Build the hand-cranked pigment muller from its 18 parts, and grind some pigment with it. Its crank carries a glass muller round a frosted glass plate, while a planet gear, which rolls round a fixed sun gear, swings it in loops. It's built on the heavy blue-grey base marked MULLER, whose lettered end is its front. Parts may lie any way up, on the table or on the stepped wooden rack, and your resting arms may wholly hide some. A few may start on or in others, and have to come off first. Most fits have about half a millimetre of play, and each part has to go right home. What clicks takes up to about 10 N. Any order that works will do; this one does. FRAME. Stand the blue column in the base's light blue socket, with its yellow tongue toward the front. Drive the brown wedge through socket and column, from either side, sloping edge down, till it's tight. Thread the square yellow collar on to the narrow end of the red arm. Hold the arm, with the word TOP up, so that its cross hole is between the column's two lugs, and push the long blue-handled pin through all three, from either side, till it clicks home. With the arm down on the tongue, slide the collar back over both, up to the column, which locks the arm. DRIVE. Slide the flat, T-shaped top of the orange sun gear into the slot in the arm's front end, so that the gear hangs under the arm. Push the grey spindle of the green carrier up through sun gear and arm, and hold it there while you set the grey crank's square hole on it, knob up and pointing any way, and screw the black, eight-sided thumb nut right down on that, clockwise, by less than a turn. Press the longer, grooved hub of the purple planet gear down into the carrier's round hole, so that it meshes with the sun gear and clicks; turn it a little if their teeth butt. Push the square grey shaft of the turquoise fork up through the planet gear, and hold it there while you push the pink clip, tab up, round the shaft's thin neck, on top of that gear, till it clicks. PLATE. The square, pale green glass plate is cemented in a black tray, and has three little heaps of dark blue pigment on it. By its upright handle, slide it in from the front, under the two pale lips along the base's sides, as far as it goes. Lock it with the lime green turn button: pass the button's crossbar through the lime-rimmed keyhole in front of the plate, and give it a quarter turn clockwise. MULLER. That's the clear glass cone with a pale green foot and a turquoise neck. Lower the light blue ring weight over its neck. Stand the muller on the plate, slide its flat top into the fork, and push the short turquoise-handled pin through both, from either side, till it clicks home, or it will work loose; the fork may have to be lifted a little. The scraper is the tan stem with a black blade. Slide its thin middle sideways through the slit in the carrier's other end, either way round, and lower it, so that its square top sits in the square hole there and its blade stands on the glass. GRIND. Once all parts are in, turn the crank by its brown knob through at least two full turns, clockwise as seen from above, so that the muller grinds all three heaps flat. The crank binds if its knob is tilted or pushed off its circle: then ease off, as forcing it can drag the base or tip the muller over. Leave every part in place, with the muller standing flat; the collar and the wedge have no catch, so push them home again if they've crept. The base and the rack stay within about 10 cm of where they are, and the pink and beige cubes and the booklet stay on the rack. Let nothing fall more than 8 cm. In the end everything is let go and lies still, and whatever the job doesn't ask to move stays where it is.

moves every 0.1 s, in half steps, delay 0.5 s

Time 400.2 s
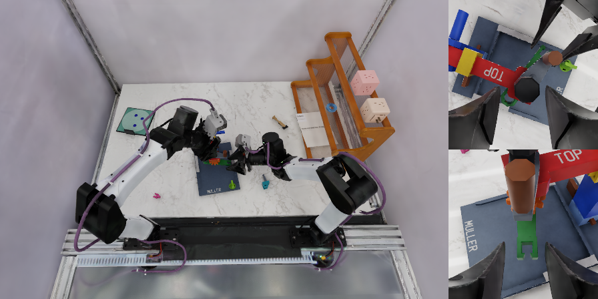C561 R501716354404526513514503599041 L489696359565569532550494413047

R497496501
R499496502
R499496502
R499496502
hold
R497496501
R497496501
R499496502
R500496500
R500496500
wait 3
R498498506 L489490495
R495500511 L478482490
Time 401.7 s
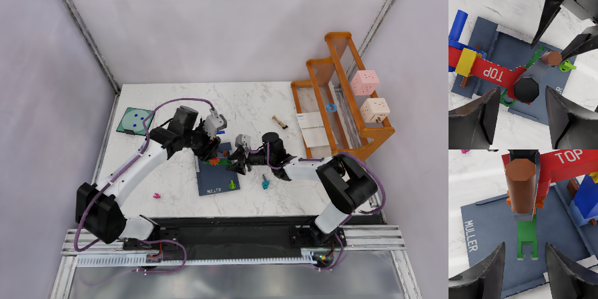C561 R500716354404526512514503599041 L489696359565569532550494413047

R491500516 L454478485499500504506
R490498522 L436476480500500507506
R489490526 L420494481499502509500
R491484528 L414512487499504512500
R493486524 L419526487498508513500
R494490523 L421540484495510514500
R494492523 L422542482495512514500
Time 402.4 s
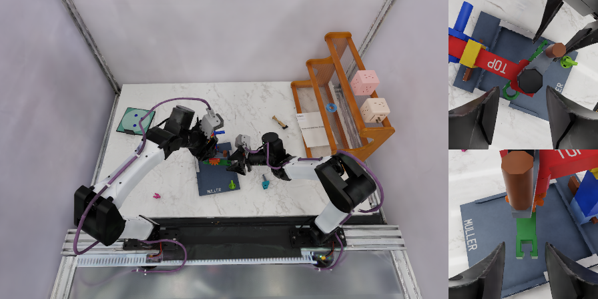C561 R500718354404527512514504599041 L484695358563570534552494415053

R494494523 L419538483498512513500
R494494523 L418536485498512513500
R495494521 L420536486499512512500
R495496521 L423538485498512510500
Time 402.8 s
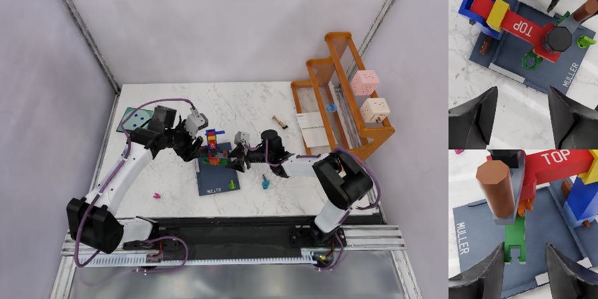C561 R500717358404526513514503599041 L470697359559573536555496417053

R496496519 L424540484496512509500
R496498519 L424542484494512508500
R495498518 L425544485494512508500
R496496519 L427550483490512508500
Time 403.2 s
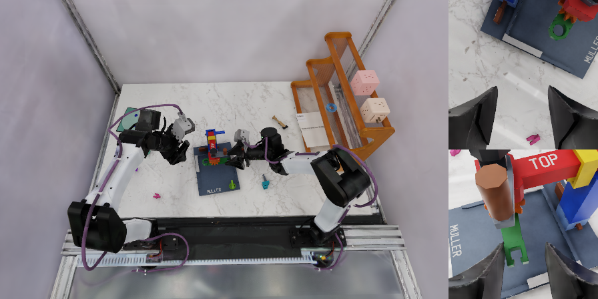C561 R499717360404525513514502599041 L456702359554576535556499417053

R496496519 L429552483491512506500
R496496519 L431550484489512505500
R495498514 L429550483491512503500
R496498509 L431548484491512503500
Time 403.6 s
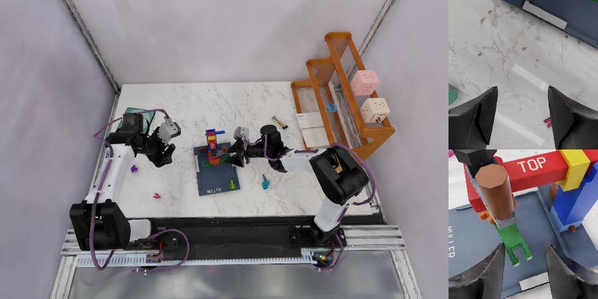C561 R499717363404525513514502599041 L442707359549579537558502418053

R497500508 L433546485492512502500
R498496506 L431544487492512502500
R501494506 L433542488493512500500
R502492504 L438536491494512501500
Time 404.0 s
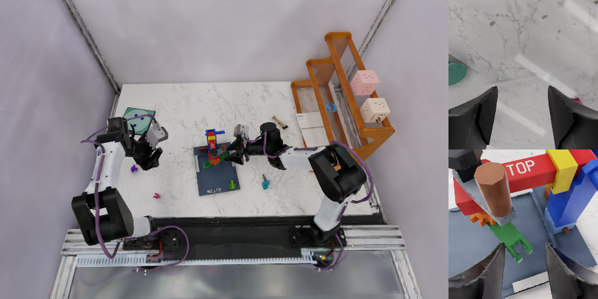C561 R499716365404525513514501599041 L428714359545582535558502419053

R502490504 L458520498497512501500
R507484500 L464510502499512502500
R512476501 L469506503499510502500
R514472497 L466508500499508502500
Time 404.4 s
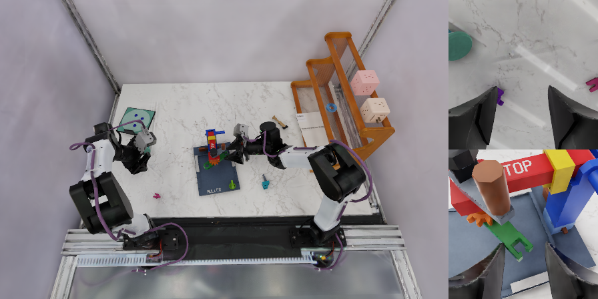C561 R499717365404525513514502599041 L415722357543584532559500419053

R514466497 L470510498497506501500
R511464495 L475508497496506502500
R506470495 L483504500496506502500
R507474493 L486502500496506502500
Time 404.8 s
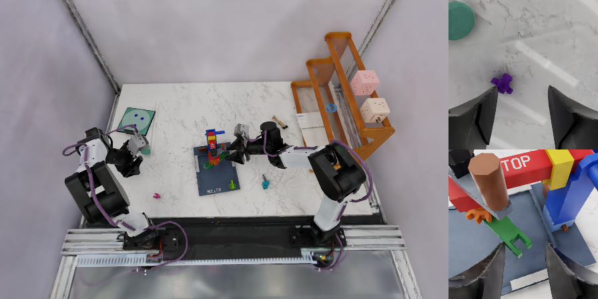C561 R500717366404526513514503599041 L408726357543585531557501418053

R510474492 L483502500496504502500
R513470492 L480504498494504501500
R515468493 L478506497494504501500
R513472492 L481506496494504501500
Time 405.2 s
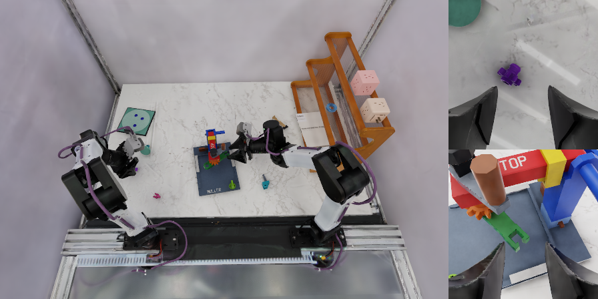C561 R502715366404526513514503599041 L405728357543585531557501418053

R508480491 L486502495494506501500
R504486491 L490500498496506502500
R503488492 L494498498496506502500
R503488492 L495498497494504501500
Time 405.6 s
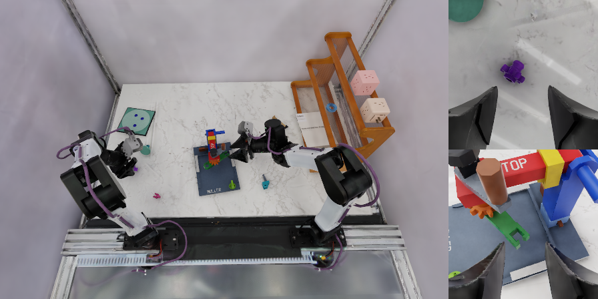C561 R503713366404525513514502599041 L402729357543585531557501418053

R502488494 L495498497494504501500
R501490496 L495498497494504501500
R500496500 L496500495494504501500
L500502493494502501500
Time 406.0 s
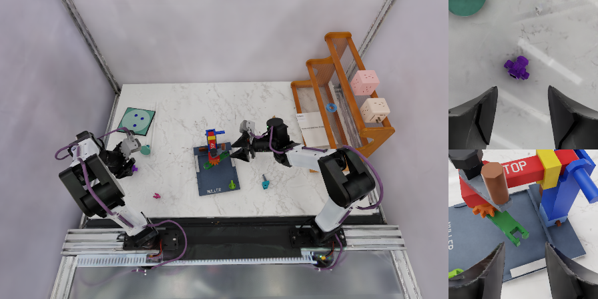C561 R504712365404526513514503599041 L401729357542585531556502418053

L504502491
L502500494
hold
hold
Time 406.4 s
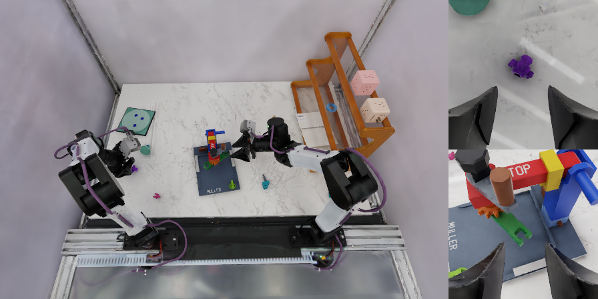C561 R505710364404526513514503599041 L400729358542586530555502417053

hold
hold
hold
hold
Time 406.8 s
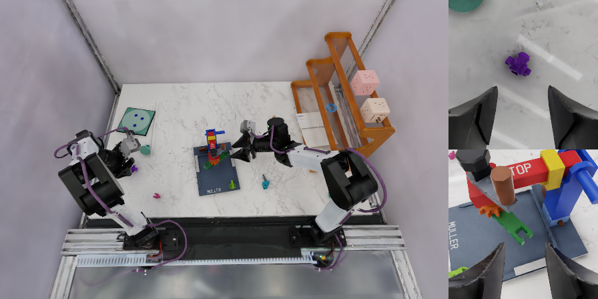C561 R505711364404526512514503599041 L400729357542586528555500417053

hold
L501498503498494499500
L502498501497488498500
L500496500492478497500
L500496500489470495500
L497494501486458495500
L496492502483452496500
L498490503482446495500
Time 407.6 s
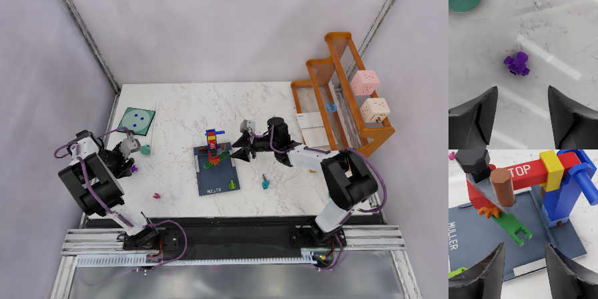C561 R505710365404526513514502599041 L400729357542586528556500417053

L498488503482444495500
L498486506482442495500
L500486507481442496500
L502486508481442496500
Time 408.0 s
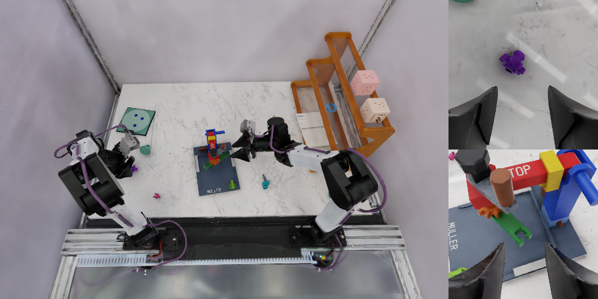C561 R505710365404526513514502599041 L401729355541587528568491427053

L502486508482442497500
L500486507481442496500
L500486507482442497500
L499486509482442497500
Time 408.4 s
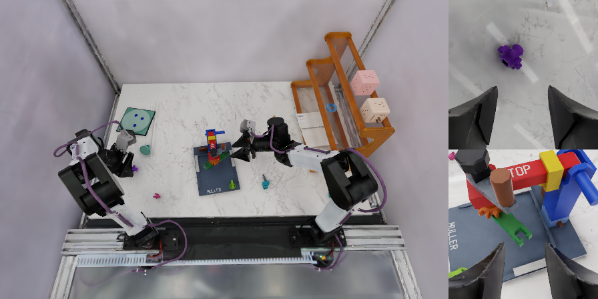C561 R505710365404526512514503599041 L400729354537589527583481448053

L501488506482442495500
L501488506482442495500
L501488506481442496500
L503490502479440495500
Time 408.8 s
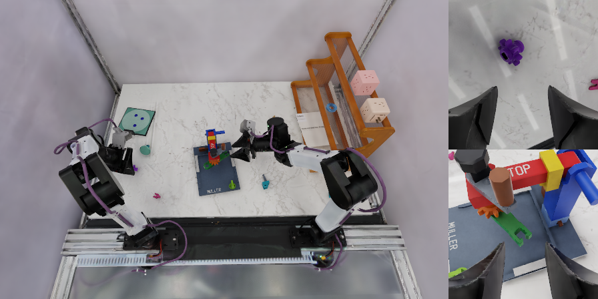C561 R505710365404526513514502599041 L401728353532591527593475474053

L503492499477440494500
L506494499476442493500
L504494501476442493500
L503496499476442493500
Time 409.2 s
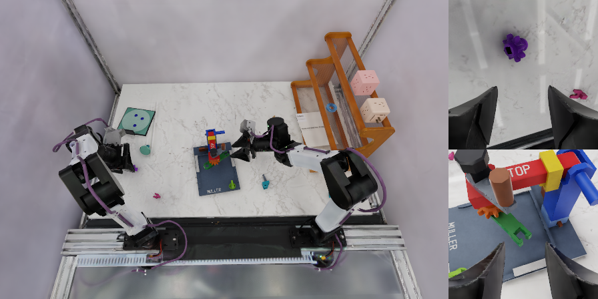C561 R505710365404526513514502599041 L401726353528592526596471501053

L504498498476442493500
L504496498476440493500
L502496497476440493500
L501496498476440493500
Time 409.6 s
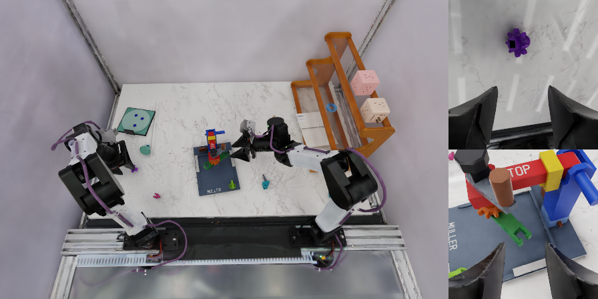C561 R505710365404526513514502599041 L401725353524594524591470529053

L501498496476440493500
L501498496476440493500
L501498496475440495500
L497498498475440495500
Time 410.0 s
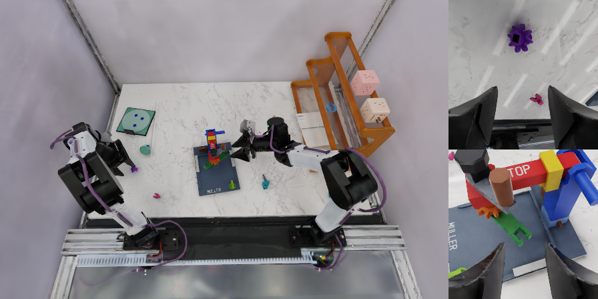C561 R505710365404526513514502599041 L402724352522596519579471554053

L494500498475438495500
L492506502475438495500
L491510503473438493500
L488518511473440493500
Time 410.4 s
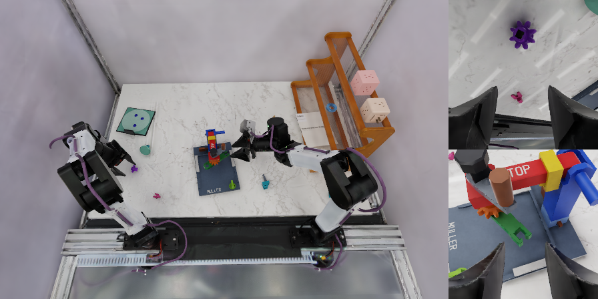C561 R505710365404526513514502599041 L403723352521596515561475575053

L486524517473440493500
L486528517476450496500
L487526515481460499500
L486522513484468501500
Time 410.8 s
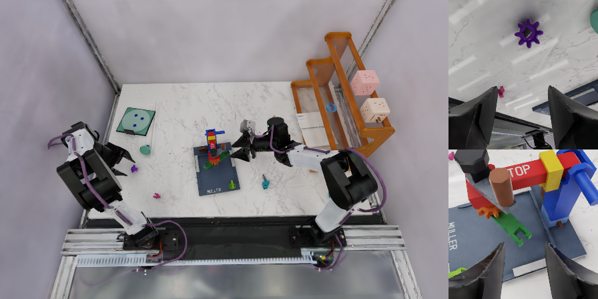C561 R505710365404526513514502599041 L403723353522597510539482590053

L486518513489474502500
L486514513491480503500
L488516511493484503500
L486516513493484503500
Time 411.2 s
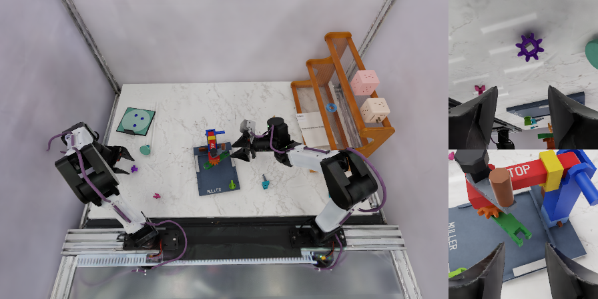C561 R505710365404526513514502599041 L402727355524597505517491598053

L486518513493486503500
L488516511495488504500
L490512508495492504500
L491508503497494505500
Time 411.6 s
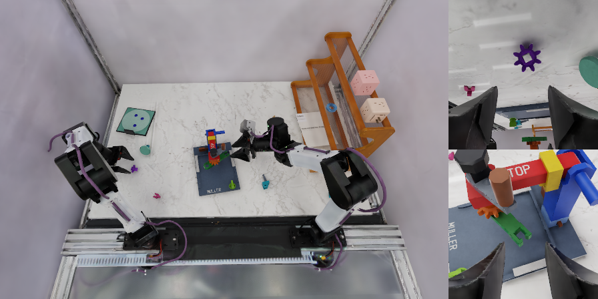C561 R505710365404526513514502599041 L401728357524597503507495600053

L491506503498496503500
L492506502498496503500
L493506503
L494506501
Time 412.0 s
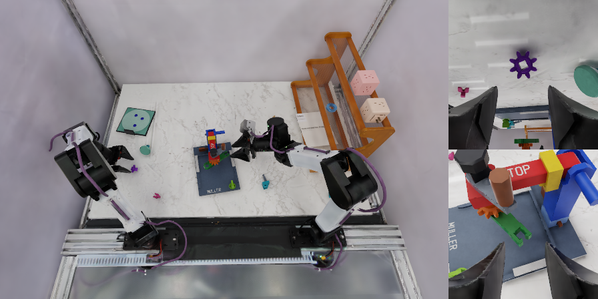C561 R505710365404526513514502599041 L400730358525597502503498600053

L494504501
L496502502
hold
hold
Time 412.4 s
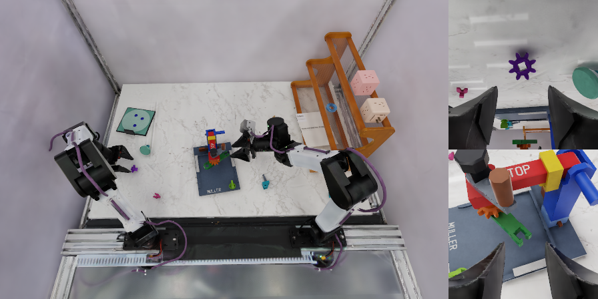C561 R505710365404526513514502599041 L400730358524597501502498600053

hold
hold
L503510499
L504520501
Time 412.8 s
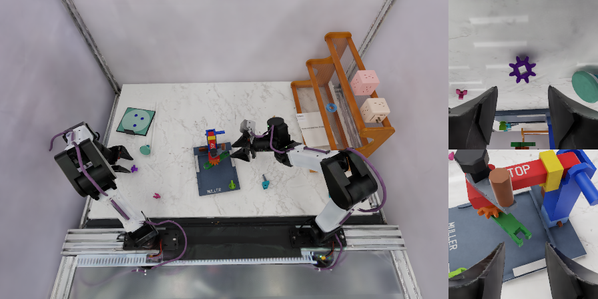C561 R505710365404526513514502599041 L399731358523597501501499600053

L507528500
L511532495
L514534490
L515532489
L514526490
L517526490
L518526491
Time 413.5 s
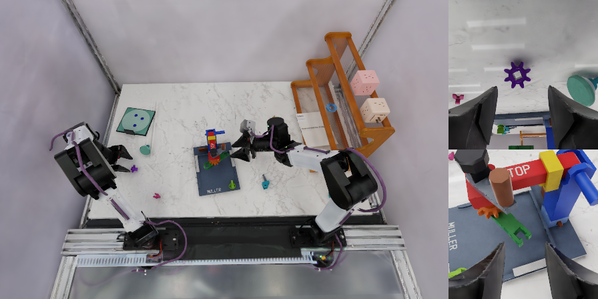C561 R505710365404526513514502599041 L398733360521598503501497600053

L521528488
L520524489
L520518489
L517512490
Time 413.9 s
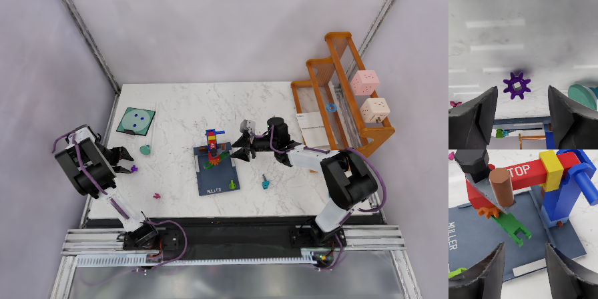C561 R505710365404526513514502599041 L398735360521598503500497600053

L518510488
L519510486495502497500
L518508488
L511504495
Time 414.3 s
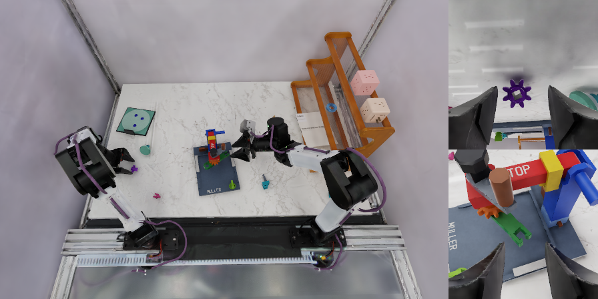C561 R505710365404526513514502599041 L399738360521598503499497600053

hold
hold
hold
L498498499500500500460
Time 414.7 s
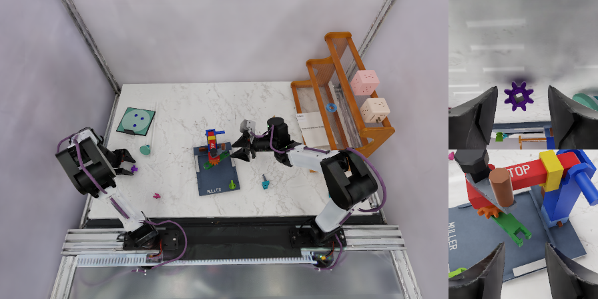C561 R505710365404526513514502599041 L401739359522597501500499600053

L498498499500500500460
L498498499500500500460
L498498499500500500470
L500498500500500500470
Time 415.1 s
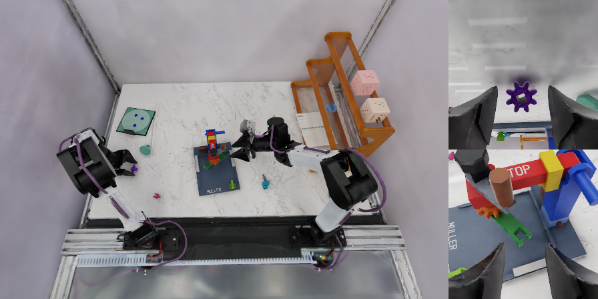C561 R505710365404526513514502599041 L401739358523597501500499600053

L500498500500500500470
hold
hold
hold
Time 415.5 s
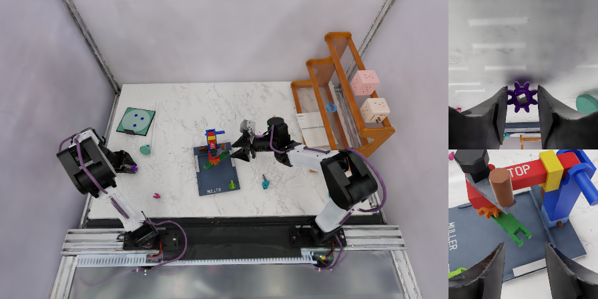C561 R505710365404526513514502599041 L401739358523597501500499600030

hold
R508492498504500501540 L500484500
R518486495510500500540 L498468499
R532474493517500500532 L506456499504506501490
R542462488524498500507 L510446502509514504490
R543464481523498499500 L521446505519526508490
R539476476518496498500 L534450507525536510490
R524498475508496496500 L544458504529544511490
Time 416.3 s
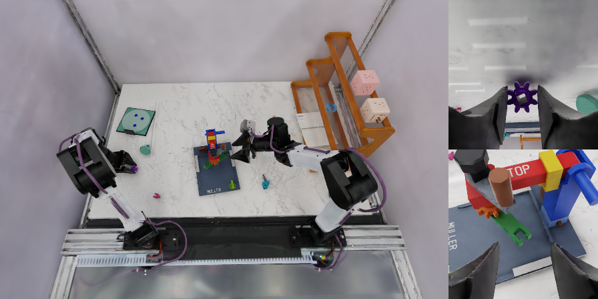C561 R505710365404526513514502599079 L401739358523597500500500600030

R515514474501496496500 L550470498530550509490
R509518477496496495500 L549474503532552510490
R506516477495496497500 L549474507535554510490
R506514477 L550472513538554509490
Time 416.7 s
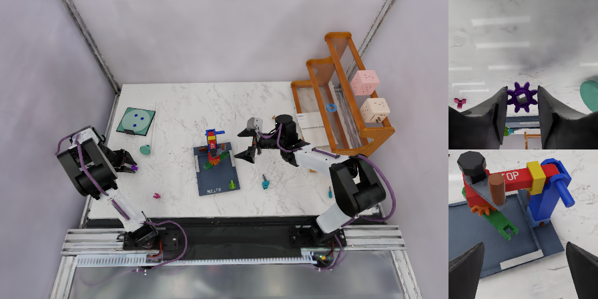C561 R510702367404522518516488598085 L404733358521598502507496600030

R506512480 L550472513538554509490
R505510482 L550472513538554509490
R504504488 L550472513539554507490
R502500494 L551472514539554507490
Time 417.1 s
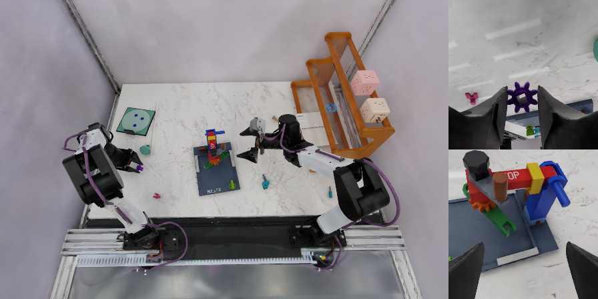C561 R512702366404522517515486598085 L412730356518598507530488594030

L551472514539554507490
L552474517539554507490
L552474517539556507490
L552474517539556507490
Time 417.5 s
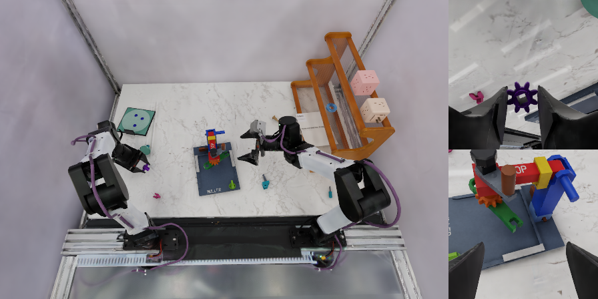C561 R512704364404524516513488598085 L419727355517597516553478582030

L553472515539556507490
L555472516539556507490
L555472516540554506490
L555472516540554506490
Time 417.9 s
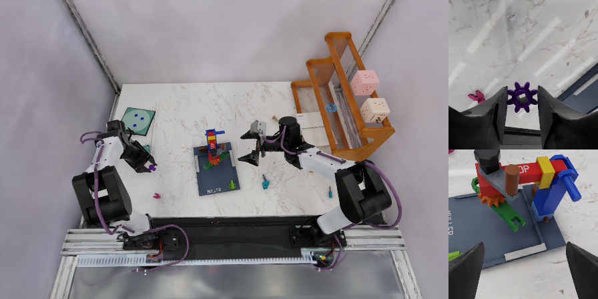C561 R512704364404524516513488598085 L427724355518595525572471563030

L555472516540554506490
L556470517540556506490
L558470518540556506490
L558470518540556506490
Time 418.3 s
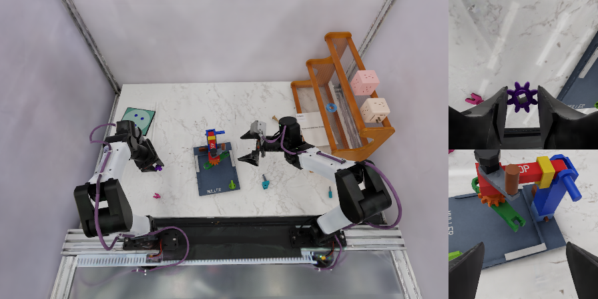C561 R512704364404524516513488598085 L434721354521592532586467538030

L558470518540556506490
L558468518540556506490
L559468517541556504490
L561468518541556504490
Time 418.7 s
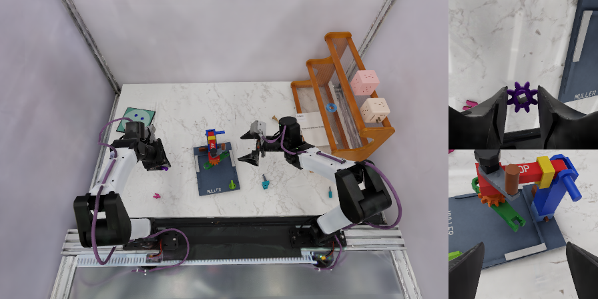C561 R512704364404524516513488598085 L442718354526589538594468511030

L562468516541556504490
L563466517541556504490
L563466517541556504490
L562464516541556504490
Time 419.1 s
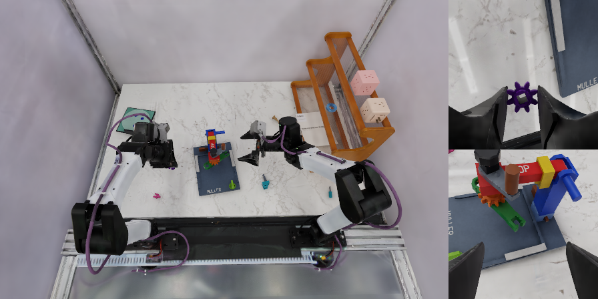C561 R512704364404524516513488598085 L450716354532585542595472484030

L562464516540556501490
L565464516540556501490
L565462516540556501490
L572470516539552500490
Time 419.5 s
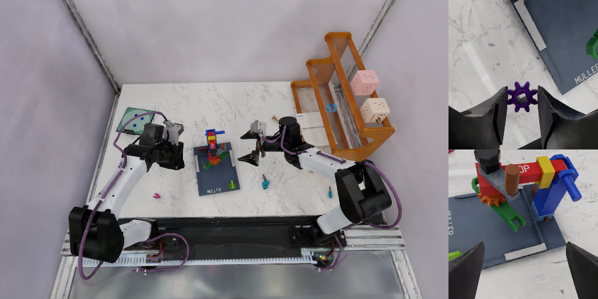C561 R512704364404524516513488598085 L457713354539581544588480457030

L573476517537546499490
L560478519529534496490
L554490520523522494490
L546500522516512494490
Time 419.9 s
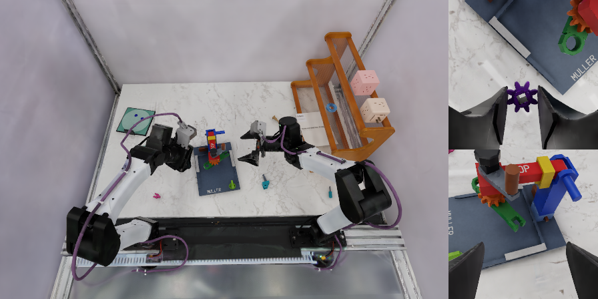C561 R512704364404524516513488598085 L465711353546578542575490435030

L547506520513508495490
L542504520513504495490
L531498522512500494490
L528494522512498494490
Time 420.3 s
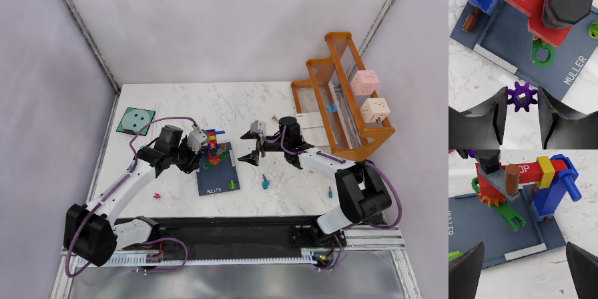C561 R512704364404524516513488598085 L473710353553574541563498422030

L528492522510498492490
L530494521510498492490
L532494520510498492490
L531494519510498492490
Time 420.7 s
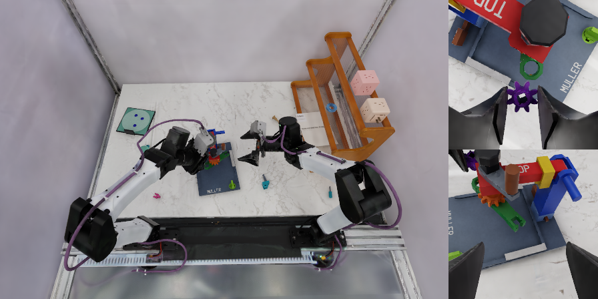C561 R512704364404524516513488598085 L477712352554574540559500419030

L526494518509500494490
L519492518509500494490
L515492517509500494490
L513490516509500494490
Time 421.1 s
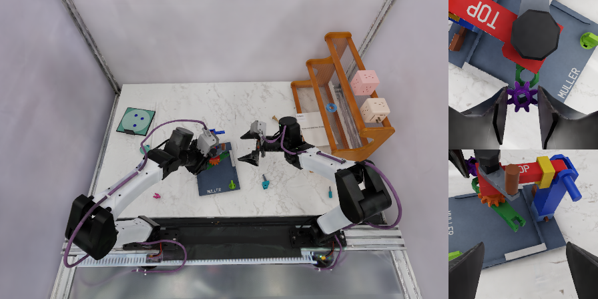C561 R512704364404524516513488598085 L480713353554574540560500420030

L513490516509500494490
L513490516509500494490
L511492515508500496490
L509496511505500496490
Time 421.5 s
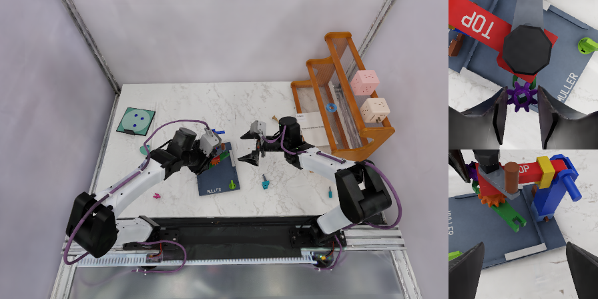C561 R512704364404524516513488598085 L481713353554573541560500420030

L505498506
L503498502
hold
hold
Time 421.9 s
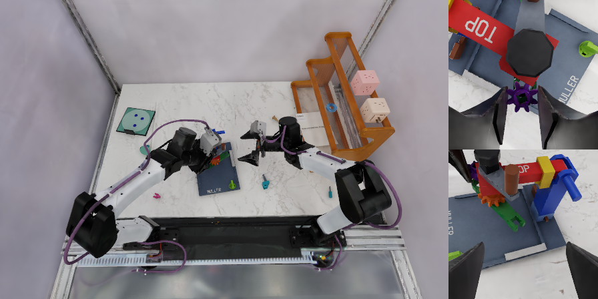C561 R512704364404524516513488598085 L482712355555572542560501420030

hold
hold
L499500497
L502500494497500501490
